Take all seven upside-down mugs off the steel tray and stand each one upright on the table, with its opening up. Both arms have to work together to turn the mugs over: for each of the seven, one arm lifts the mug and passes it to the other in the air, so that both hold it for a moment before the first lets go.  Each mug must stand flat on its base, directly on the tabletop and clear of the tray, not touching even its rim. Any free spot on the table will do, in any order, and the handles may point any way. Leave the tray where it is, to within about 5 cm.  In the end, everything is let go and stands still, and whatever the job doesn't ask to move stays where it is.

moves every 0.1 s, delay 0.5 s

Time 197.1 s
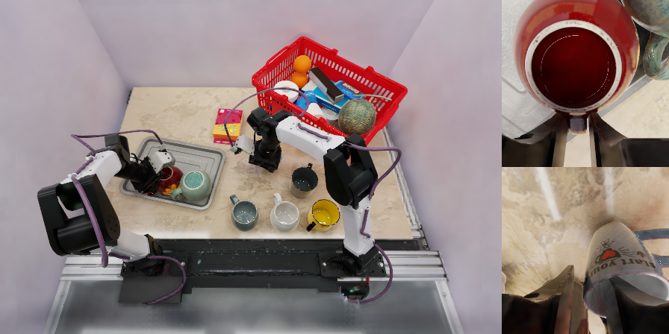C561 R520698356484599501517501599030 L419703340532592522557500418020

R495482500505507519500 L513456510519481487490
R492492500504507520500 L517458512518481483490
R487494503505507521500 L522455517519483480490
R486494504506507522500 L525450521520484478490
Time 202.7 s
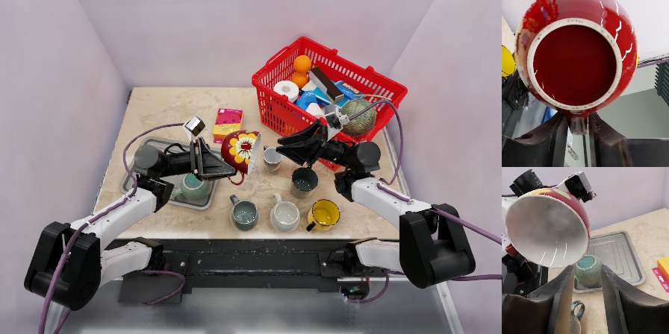C561 R522636341406477524518524595030 L494637323599489510492404474020

L500503500
L500503500
L500503500
L500503500
L500503500
L500502500
L500503500
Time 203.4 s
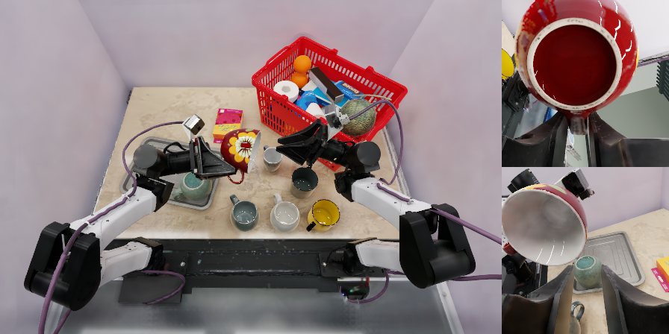C561 R522636341406477524519524595030 L494636323599488509491404472020

L500503500
L500503500
R495497501501499499516 L500502500
R489495502501499498516 L500503500
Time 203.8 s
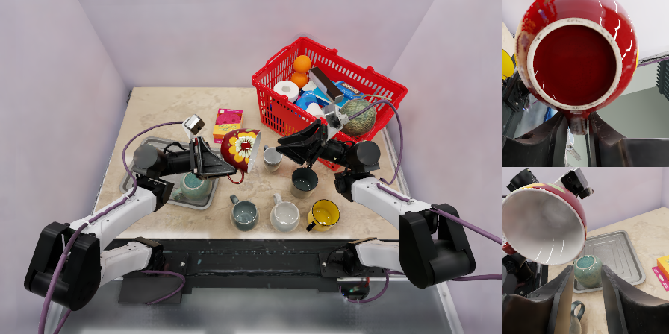C561 R522636341406477525519525595030 L494636323599488509491404472020

R481492504502498498511 L500502500
R474492504502498497500 L500502500
R473496506 L500502500
R475503509 L500502500
R478509511498502498500
R486511510497503498500
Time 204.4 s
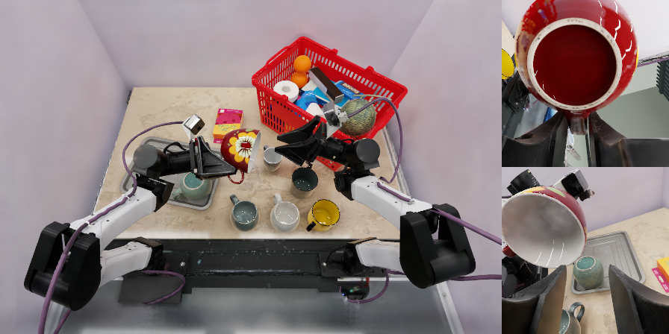C561 R520635342405477523518524595045 L494636323599488509491404472020

R488508509498502498500
R490505507
R488503506
R488505505
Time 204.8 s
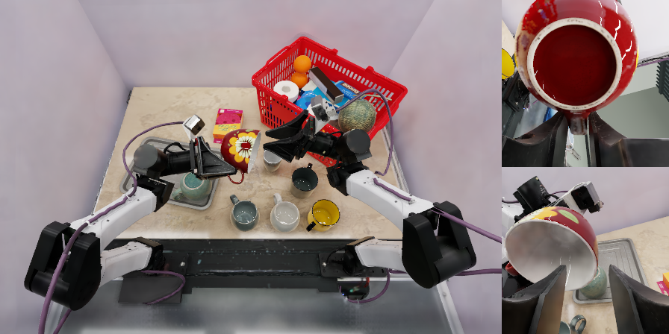C561 R512631342405478520515521597046 L494636323599488509491404472020

R488505504
R489504504
R491504504
R493504504
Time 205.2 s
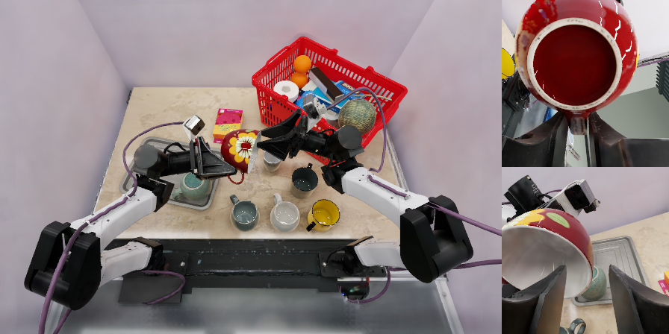C561 R509632344405479521516523596046 L494636323599488510491404473020

R496504503
R497504502
R497503501
R497503501
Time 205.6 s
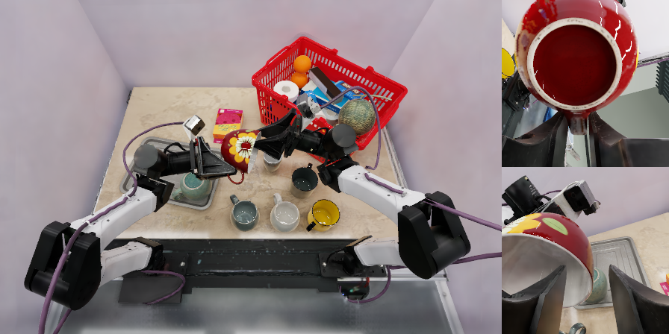C561 R506632344404480521516523596046 L494636323599488510491404473020

R497503501
R498502501
hold
hold
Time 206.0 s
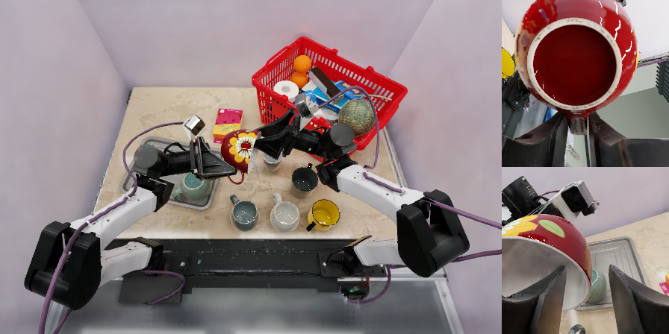C561 R505632345405480522517524596046 L494636323599488510491404473020

hold
hold
hold
R500499499501500501460
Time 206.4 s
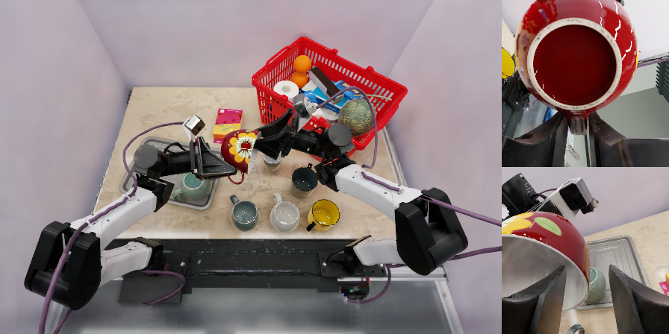C561 R504634345404481522517523596046 L494636323599488510491404473020

R501499500501500501460
R501499500501500501468
R501499499500500501492
R501497498499500501493
R502497498499500501493
R502497498
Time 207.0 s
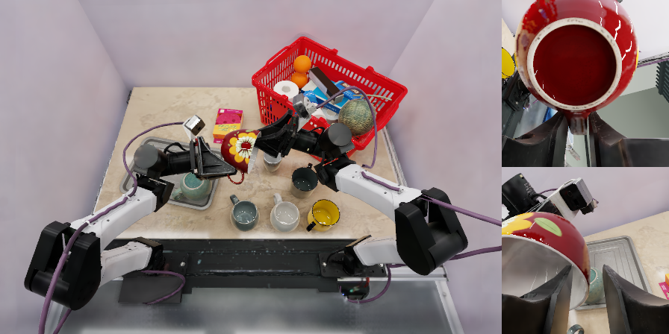C561 R504633345404480522517523596021 L494636323599488510491404473020

R501497498
R501497498
R501497498
R501497498
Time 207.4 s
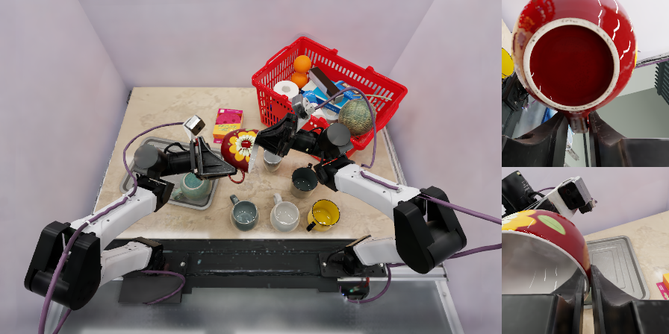C561 R504634346404481522518522596008 L494636323599488510491404474020

R501497498
R501497498
R501497498
R501498498
R501498498 L500501500500500501517
R501497498 L500501500500500501517
R501497499 L500501500500500501516
R500499500
R500500501503500500493 L500500500497500500500
R499500501503500500493 L500500500497500500500
R500500501503500500493 L500500500497500500500
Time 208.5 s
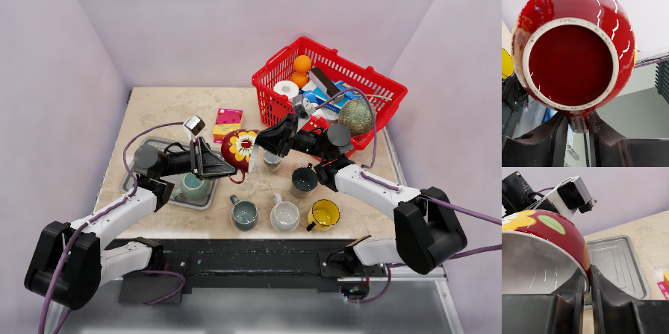C561 R504634345405481523518524596008 L494636323599488509491404472027

R508500498 L491501500497500500500
R516500496 L482502500497500500500
R524501491501503497493 L470504500500498501500
R529501490500506494493 L463506498505497503500
R526502488498508491493 L469507494510495505500
R523509490495510488493 L477507492514494507500
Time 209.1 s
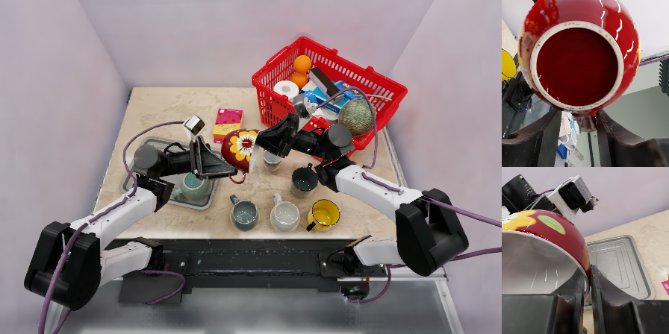C561 R504633345405480522517525595008 L494636323599488509491405471036

R521523494491511485493 L485511493515493509500
R522534498487514483493 L488518497513491511500
R525540501485516482493 L488524504511490512500
R528541499484517481493 L487526508510489513500
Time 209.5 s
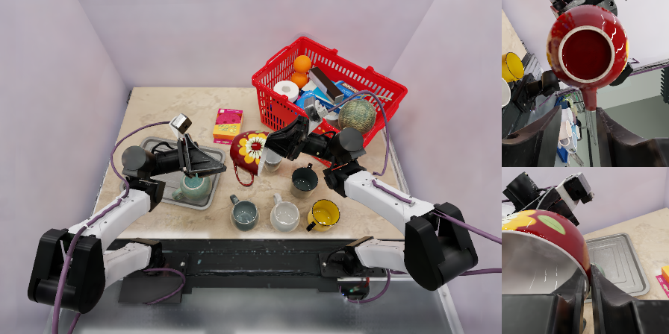C561 R511631342405481525521523595008 L485637326598489517495405470036

R531541496484516481493 L487526511510489514500
R534540493484516480493 L487524512510489515500
R537539489484515480493 L486521512512490517500
R539536486485514480493 L486519512513490518500
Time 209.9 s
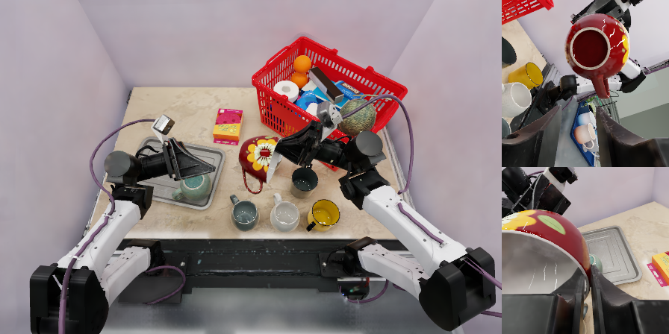C561 R518629335406489532530521593008 L480636324597492523504412453036

R528525490489509485493 L489516510509493514500
R529521489489508486493 L489518509508494514500
R530520487489508486493 L488518509508495515500
R528516488490506488494 L489513508508496513500
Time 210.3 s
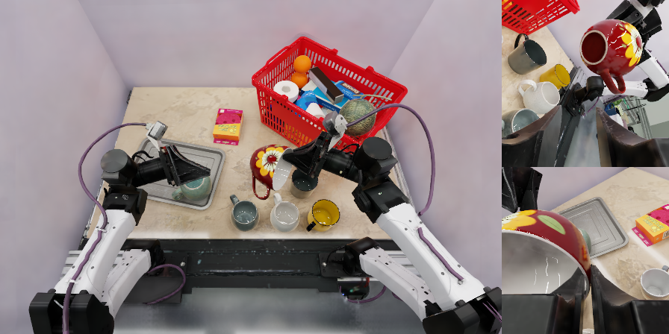C561 R527637332412507547547526584008 L476642325595501533520419445036

R531517486489506487493 L488512507508497514500
R532519484488506487494 L488514506508498515500
R530515484489505488494 L488513506507498515500
R532517483488504489494 L487515507507499516500
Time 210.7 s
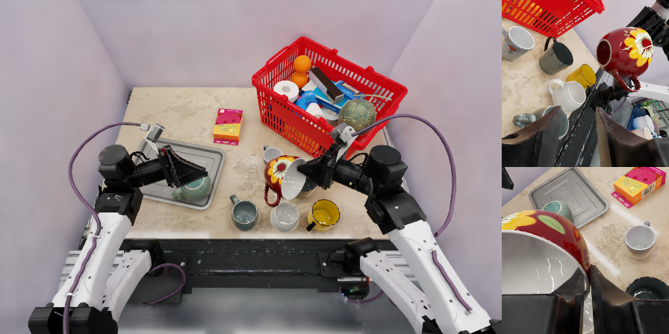C561 R537645329421524557562528573008 L473646327591510540535429439036

R534519483486504489494 L485518507506499517500
R531516483487502491494 L485517507505500516500
R528516483485500492494 L484518506505501517500
R527517484484499493494 L483519506505502518500
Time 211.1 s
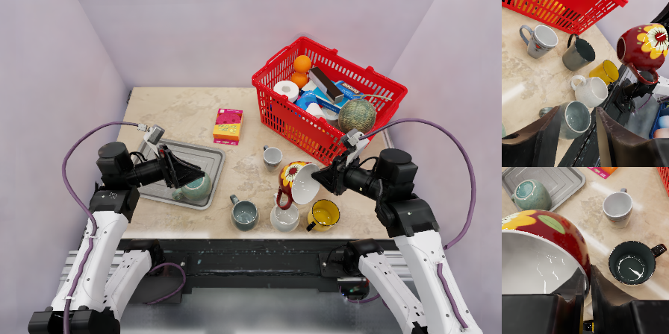C561 R547650326433538563574527562007 L469650329587519545547439436036

R523515485484498495494 L484517505505502517500
R525515488484498496494 L483517505504503518500
R525514489484499497494 L483518504503504519500
R524512491485499498494 L483516504503504518500
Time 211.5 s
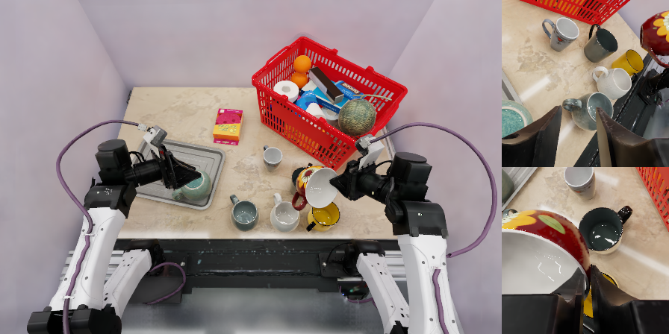C561 R561656324449553568585522547007 L466654331583529548556451433036

R526513494484500498494 L482517503502505518500
R528514496483501497494 L481518503501505518500
R526512497484501498494 L483516503501505517500
R529513500483503498494 L483517503500506517500
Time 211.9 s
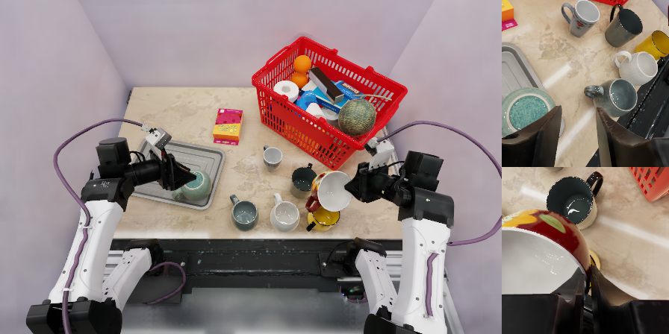C561 R573661322461567563591520536007 L461659332577541548563464431036

R530514501483504498494 L482518502499507518500
R527512501484504499494 L484515503499507516500
R528515503483504499494 L484516502498509516500
R529517505482505499494 L484517501498510517500
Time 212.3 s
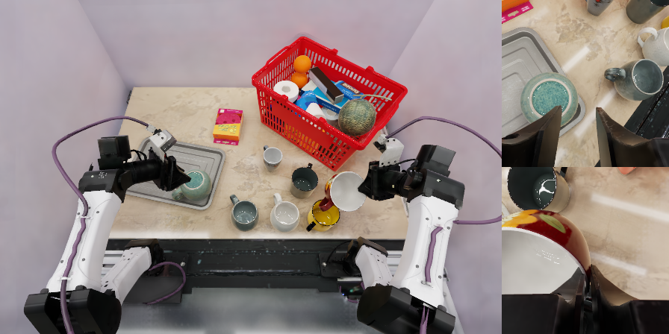C561 R584666323470577556595518526007 L456664333570554547565477428036

R524513505484504499494 L487515501498509515500
R523518505483505500494 L488515501497510515500
R519521503483505501494 L491514501497511514500
R516522501482506503494 L493513501496511513500
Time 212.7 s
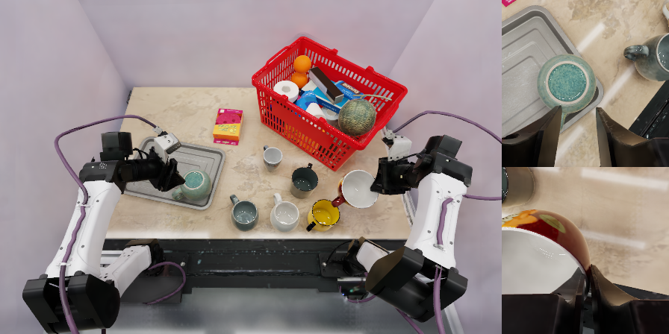C561 R596671325479587545598516515007 L451669334562565543565488425036

R509517498486504504494 L496510500497509509500
R502515496490502504494 L497510500498507506500
R497513493493501505494 L499509500498506504500
R494514492493500506494 L500509501498505503500
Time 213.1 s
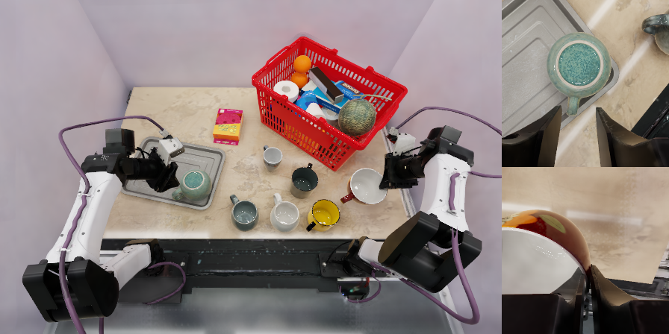C561 R605676329486593534599512507007 L446674334554576537560496420036

R492518490492500507494 L502510500497505502500
R489520487491499508494 L503510500497504501500
R488521485491499509494 L503510499497504501500
R487520485491499509494 L503510499497504501500
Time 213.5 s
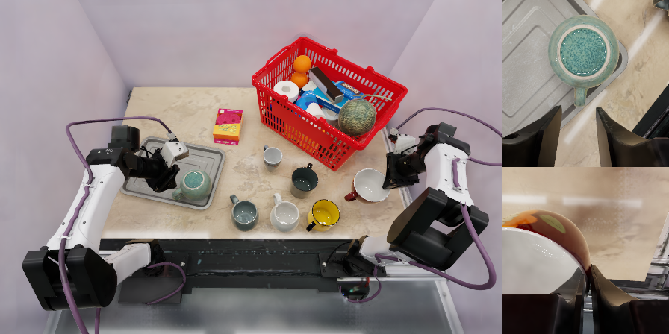C561 R611682331491596526600509501007 L443677334548582532554500416036

R488519486491499509494 L504511499497504501500
R488518486491499509494 L504511499497504500500
R487515485491499509494 L504510498497503500500
R486512484491499509494 L504508498498502499500
